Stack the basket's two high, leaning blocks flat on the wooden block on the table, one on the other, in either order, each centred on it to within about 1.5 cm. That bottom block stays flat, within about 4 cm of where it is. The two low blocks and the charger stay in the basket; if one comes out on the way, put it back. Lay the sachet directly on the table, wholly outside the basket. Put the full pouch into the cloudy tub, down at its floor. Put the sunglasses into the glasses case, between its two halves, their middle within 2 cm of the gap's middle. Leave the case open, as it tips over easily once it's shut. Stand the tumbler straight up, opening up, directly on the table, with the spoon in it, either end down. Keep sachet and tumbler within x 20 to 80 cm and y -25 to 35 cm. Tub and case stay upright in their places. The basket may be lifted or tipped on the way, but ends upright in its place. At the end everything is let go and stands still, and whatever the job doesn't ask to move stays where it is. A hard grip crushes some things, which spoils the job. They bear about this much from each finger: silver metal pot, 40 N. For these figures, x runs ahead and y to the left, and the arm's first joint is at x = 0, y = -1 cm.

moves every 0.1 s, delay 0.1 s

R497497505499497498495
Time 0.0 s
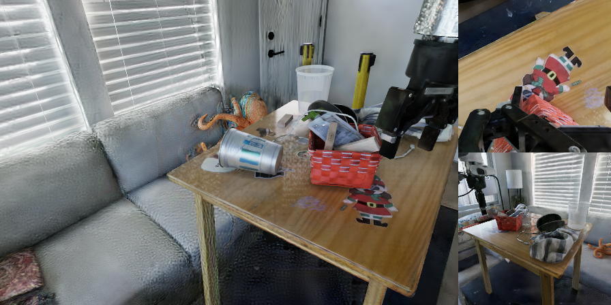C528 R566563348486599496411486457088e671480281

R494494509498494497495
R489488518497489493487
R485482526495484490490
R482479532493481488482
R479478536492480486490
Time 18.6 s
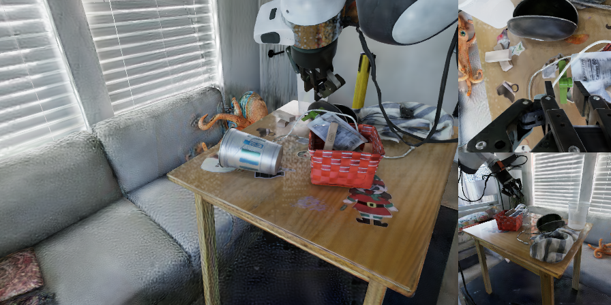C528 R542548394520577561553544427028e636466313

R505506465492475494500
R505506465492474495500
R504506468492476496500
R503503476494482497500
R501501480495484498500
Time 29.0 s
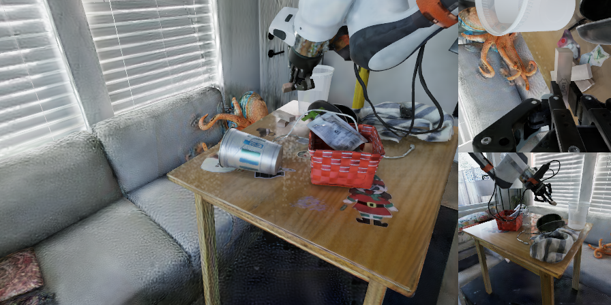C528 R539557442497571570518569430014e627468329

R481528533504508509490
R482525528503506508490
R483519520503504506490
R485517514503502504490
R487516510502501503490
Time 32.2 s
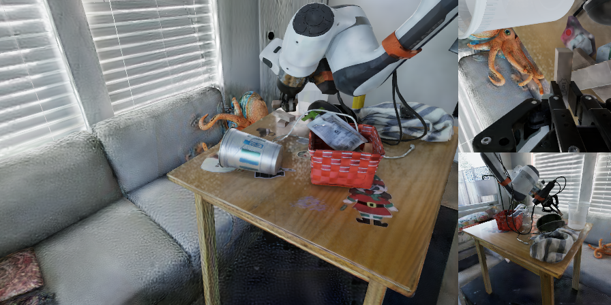C528 R534573454497568573504573432015e616474343

R499515500
R499513500
R499510501
R499507501
R499505501
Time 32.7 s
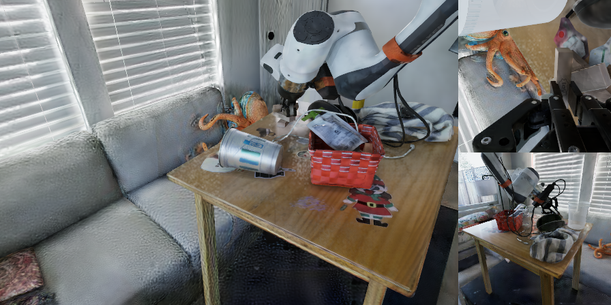C528 R534576453497568573504573432015e615475344

R498505500
R498504500
R498503500499501501514
R499501500
R499499498498500500514
R499498496497500500507
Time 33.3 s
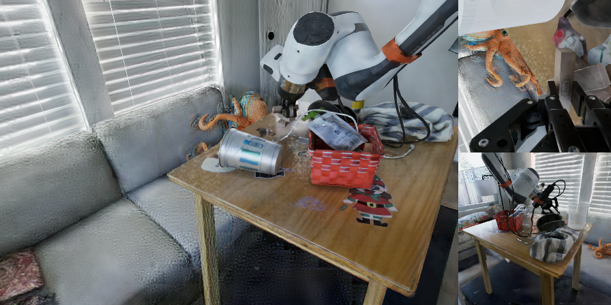C528 R534576453497568573503573432025e615475344

R500498493496500500500
R500497491494500499500
R501496488493500499500
R501495489494500499500
R501495490496499499500
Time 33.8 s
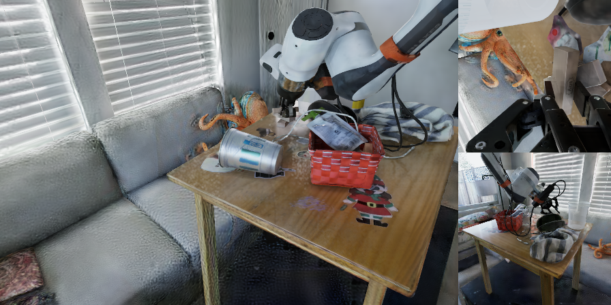C528 R534577452497571570502570429028e615475344

R502496492497499498500
R503497493497499498500
R504497493497499498500
R504497494
R504497495
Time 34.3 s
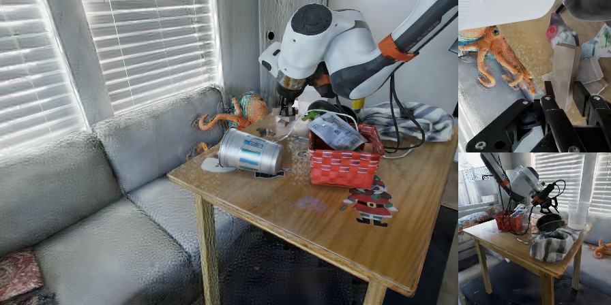C528 R533576451497573569502569427028e615474343

R504498496
R504499498
R504500500
R503500501
hold
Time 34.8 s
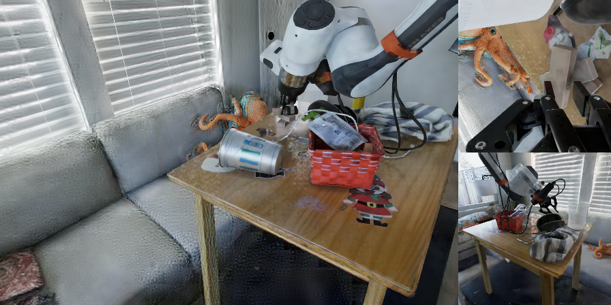C528 R534575449497574568504568426028e617474342

hold
hold
hold
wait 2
R499488498497500500500
R499475495494500500500
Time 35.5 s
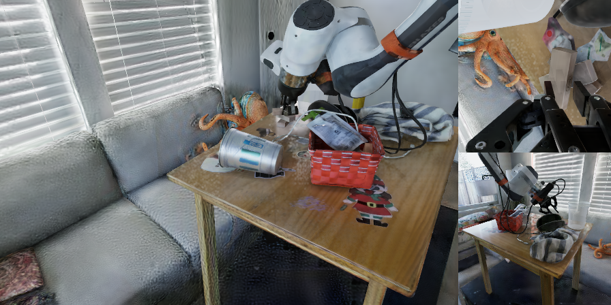C528 R535575449497574567504567426028e617473341

R502457484491503502509
R506443474490506504509
R512441461491510507514
R517443450493513509507
R521460447494515510511
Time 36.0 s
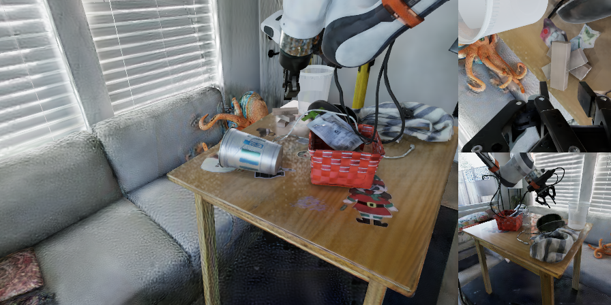C528 R535559442498582558494558418041e623470333

R523475447494515510506
R522487451495516510500
R521495452495517511510
R520499453495517511510
R519500455495516511508
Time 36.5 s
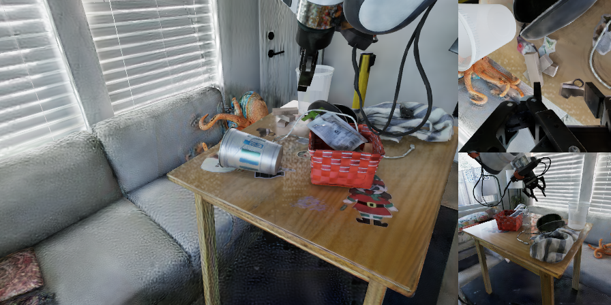C528 R542550423499586551474549417056e634466319

R519500455496517511509
R519501454496517511509
R518502455496517511507
R518503454496517511507
R518503454496518512508
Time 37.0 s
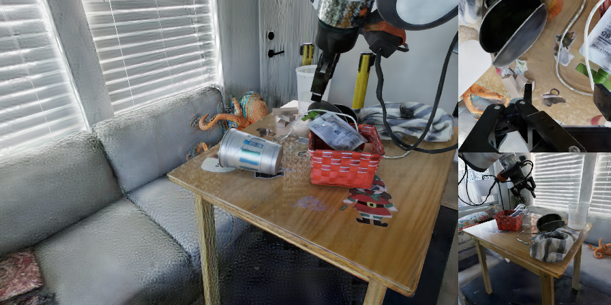C528 R548552406497589545454539420069e643466308

R517503456496517512508
R517503458496517511512
R516502462497515510512
R514501467497514509510
R511500472498512508500
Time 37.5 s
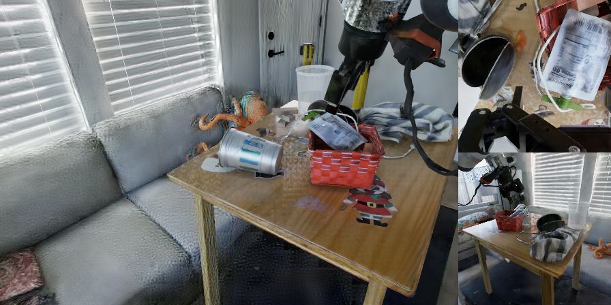C528 R554554391495592539437528428088e653469298

R508499479499510507500
R506498483499508506500
R504498486499507506500
R503498488499507505500
R502498489499507505500
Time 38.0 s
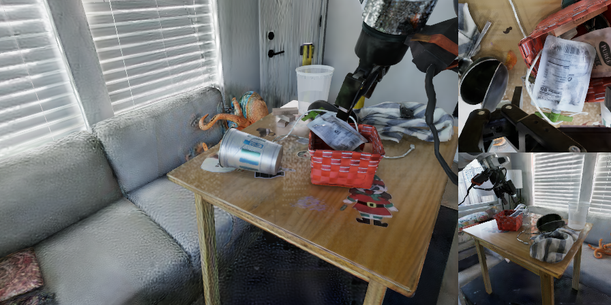C528 R558555383493592537429522433088e659471292

R502498490499506504500
R501498490499506504500
R501497491499506504500
R500496493500505504500
R499496496500504503500
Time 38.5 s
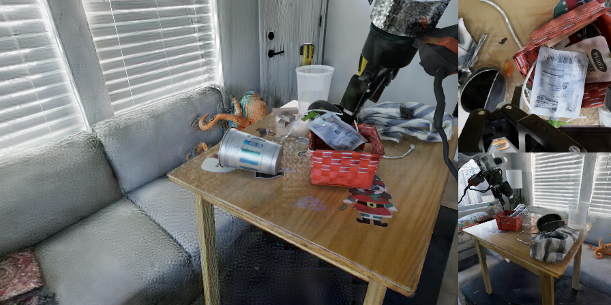C528 R559556380492593536426519436088e661473290

R498496498500503503500
R497496499500503502500
R497496499500503502500
R497496499500503502500
R497496499
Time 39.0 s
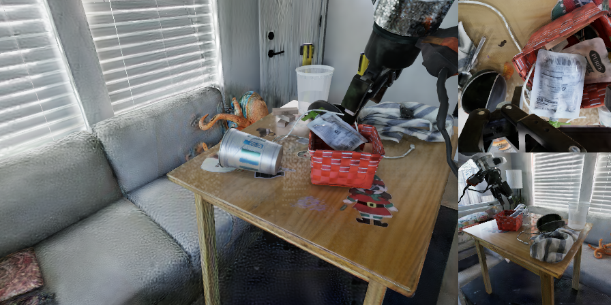C528 R559556379492593536425518437088e662473289

R498496500
R499497501
R499498502
R500499502
R500499502
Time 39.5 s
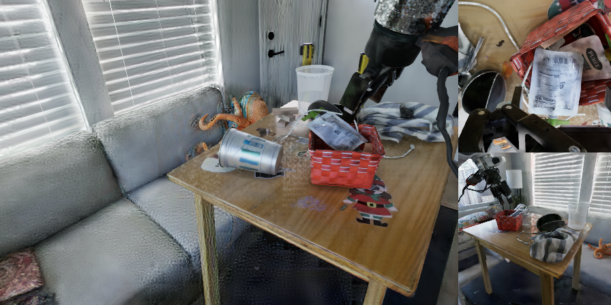C528 R559555379491593537423517438088e663474289

hold
hold
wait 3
R498512503501503499500
R496524505502506497500
R495535506502510497500
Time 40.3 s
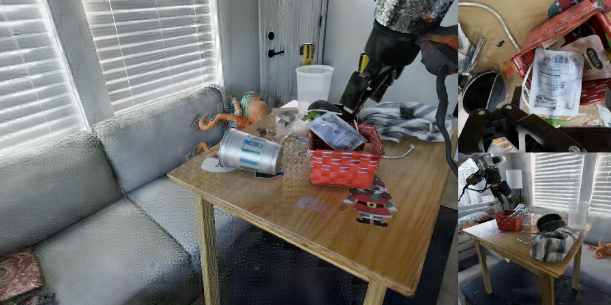C528 R559556379492593536422517439088e662473290

R493540507503511497500
R494533508503508498500
R495525509503505499500
R497518509503504500500
R497514510503502501500
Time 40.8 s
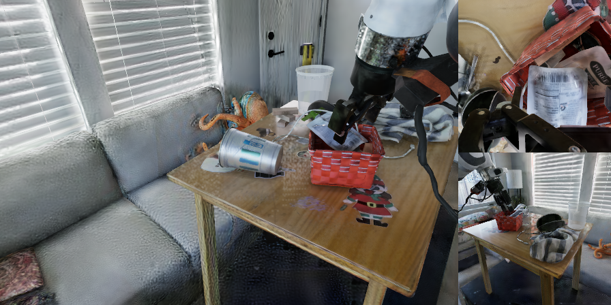C528 R558566379500593537418521447088e654470294

R498513509503501501500
R498515509503501501500
R498515509503501501500
R499515508
R499515508
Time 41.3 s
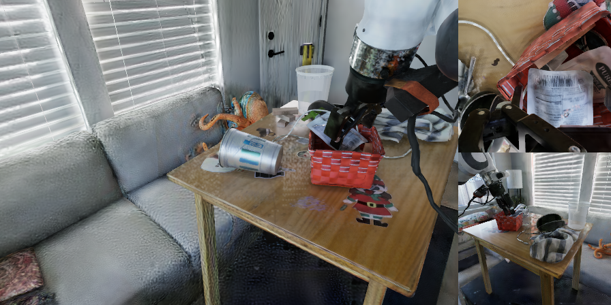C528 R557570381501593537417522449088e650469296

R499514508
R499514507
R499513507
R499510505
R499507504
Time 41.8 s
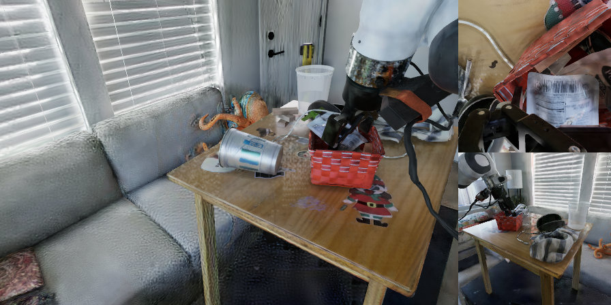C528 R557574383502593538417522449088e648468297

R499505503502499502500
R500504503502499502500
R501504502
R501502501
R501500501
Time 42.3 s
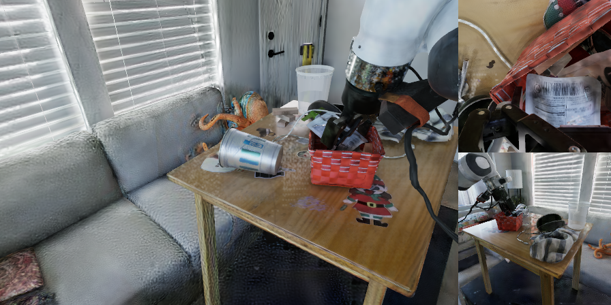C528 R557575384500592539417521449088e647468297

hold
hold
hold
hold
hold
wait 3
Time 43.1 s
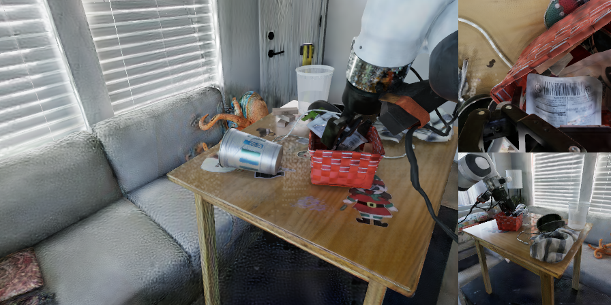C528 R557575384500592539417521449088e647468297

hold
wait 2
R500501500500500500460
R500501500500500500460
R500500500500500500460
R500500500500500500460
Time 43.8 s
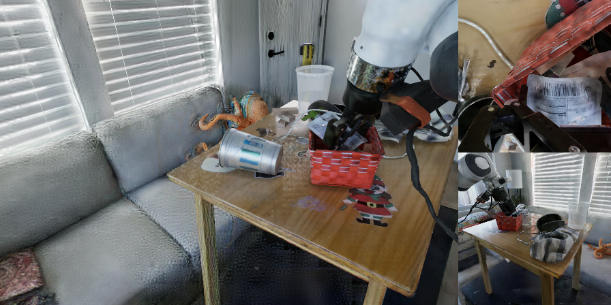C528 R557575384500592539417522449076e647468297

R500501500500500500460
R500501500500500500460
R500501500500500500460
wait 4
R501497498496500497490
R502494497493500495490
R503488495487500490490
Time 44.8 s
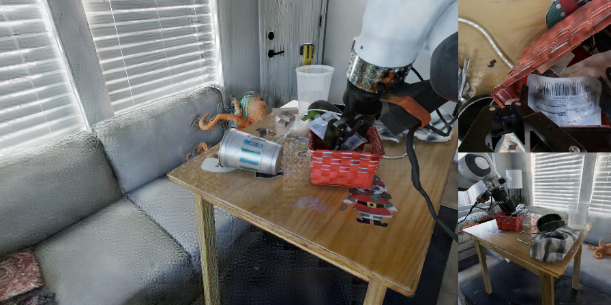C528 R557575384500592539417522449075e647468297

R503483492481500486490
R499479491476499484490
R495477491474499484490
R494477490472498485490
R493477489471498486490
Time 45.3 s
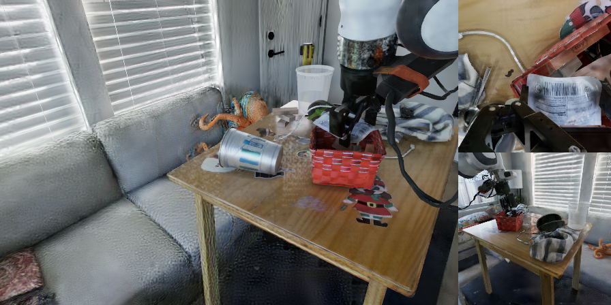C528 R562569383518596523420527447075e644467302

R497478482470497494490
R500478476469496503490
R505477470471496509490
R508475466473495512490
R503474457482495512490
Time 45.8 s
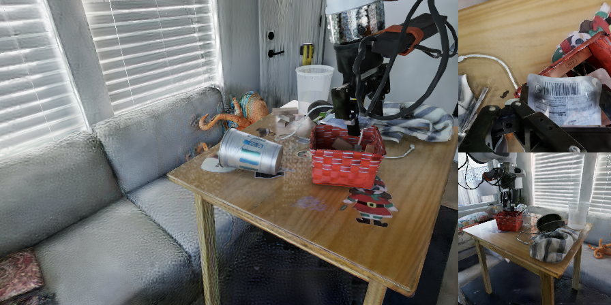C528 R565563378521597492421512440075e640466309

R497474449489495510490
R494479452495496508490
R492482448499496506490
R490485447502497504490
R489487448504499503490
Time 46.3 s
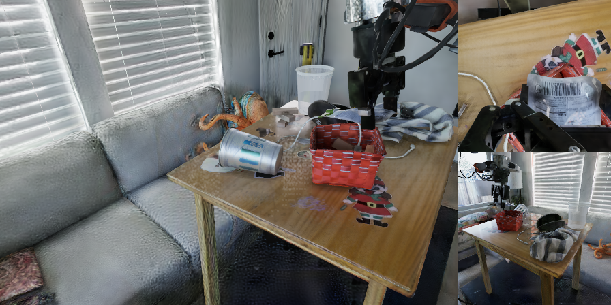C528 R564556366513598485423500436075e648467303

R487491446505503503490
R485495445506506504490
R484498446507508504490
R483505448507510504490
R482510449507512504490
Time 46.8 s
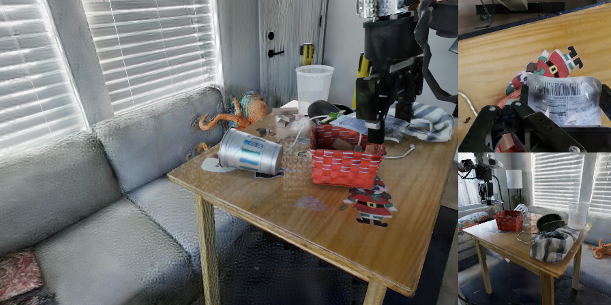C528 R560555349511599494420506440075e655470294

R481514449507513504490
R486511461504510504490
R489519468503508504490
R490528473501507504490
R490537474501507503490
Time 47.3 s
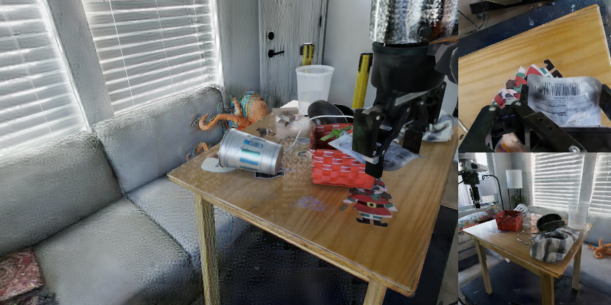C528 R555561336509600504413509451075e658473288

R492529477500505502490
R493532482498503502490
R493534486497502502490
R494536488496501502490
R494529488496501501490
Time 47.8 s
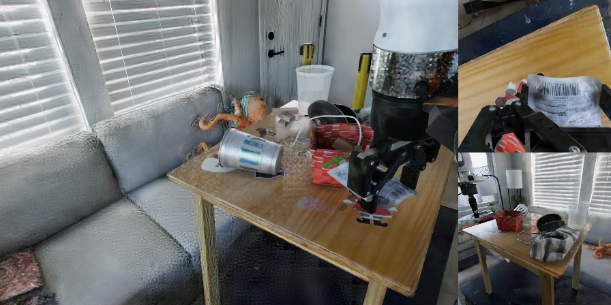C528 R554573333508599507411510456075e657473287

R494525488496501501490
R493520488496501501490
R492518488496500501490
R493514488496500501490
R493512489496500501490
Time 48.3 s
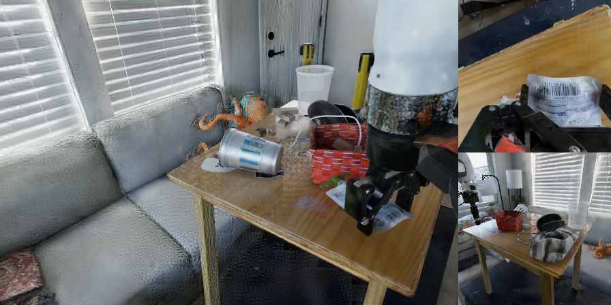C528 R554583333508599507411510456075e654471289

R493511489496501502490
R493510489497501502490
R494510490497501501490
R494510490497501501490
R494510490497501501490
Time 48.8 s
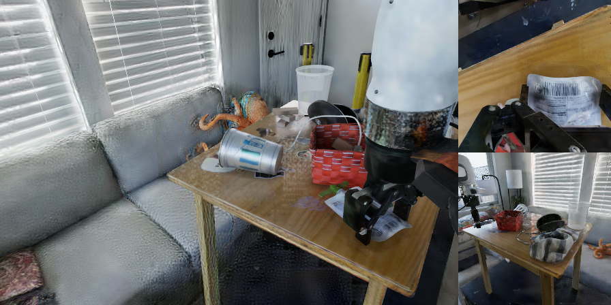C528 R554587332507600507411509456075e652471290

R493507491496501501490
R494504491496501501490
R493501491496501501490
R493500491497501501490
R493499491497501501490
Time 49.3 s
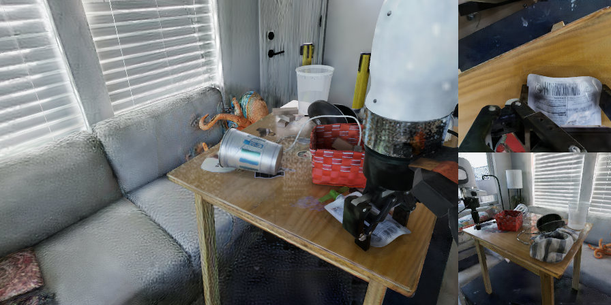C528 R554589332507600506411509456075e650470291

R494499491497501501490
R494499493
R495499495
R496498497
R497499499
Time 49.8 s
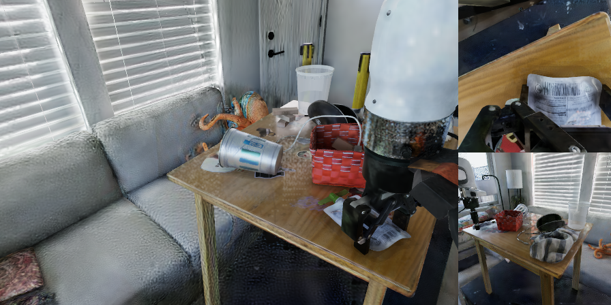C528 R553589330506600504410508457075e650470291

hold
hold
hold
hold
hold
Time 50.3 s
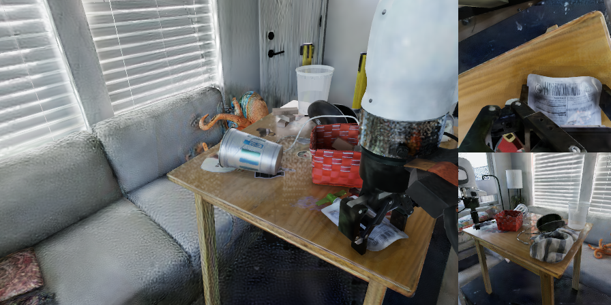C528 R552589330506600503410507457075e649470292

R502499500
R502499500
R502499500
R502499500
R502499500
R502499500500499500514
R502499500500499500513
R502499500500499500513
R502499500500500500508
hold
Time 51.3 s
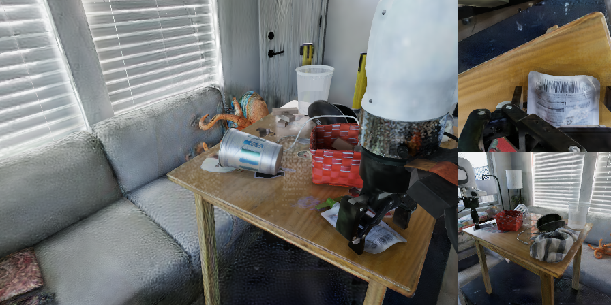C528 R552589330507600503410507456088e649470292

hold
hold
hold
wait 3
R500488500
R500475500
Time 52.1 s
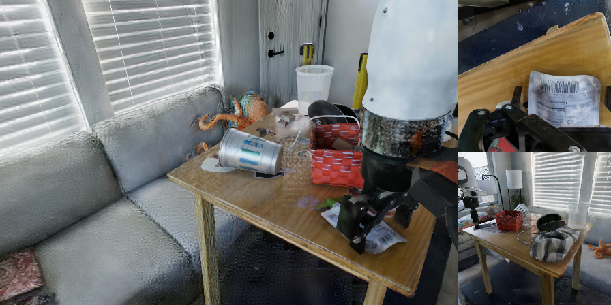C528 R553589330507600503410508457088e650470291

R498457512499505501493
R496443523498509502493
R495439539497515502484
R495440551496520502489
R495447560496523501480
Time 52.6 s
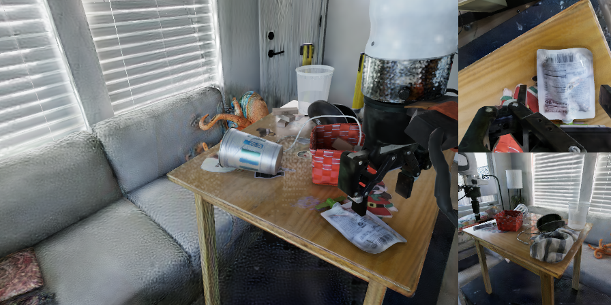C528 R553573336505600500406504466075e654472288

R495453565495525500488
R495466563495525499478
R493477559495524498487
R493487551496521497489
R493495547496519497479
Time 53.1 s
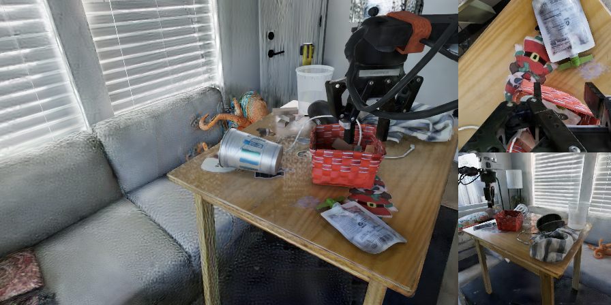C528 R552557356499600492400498493049e649470291

R493499542497517497483
R494501539498516497483
R495501534498514497490
R495502529499511496500
R496502525499510496500
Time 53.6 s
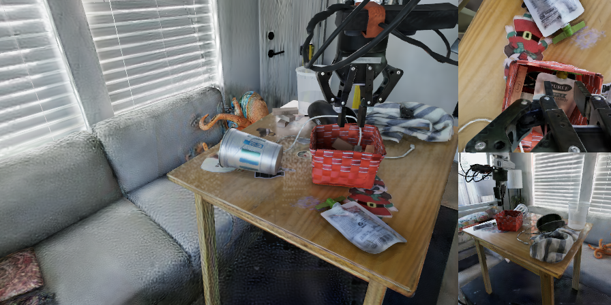C528 R551555368496599488401497510030e643468298

R497502523499509496500
R497502521500508497500
R498502521500507497500
R499503520500507497500
R498503520500507497500
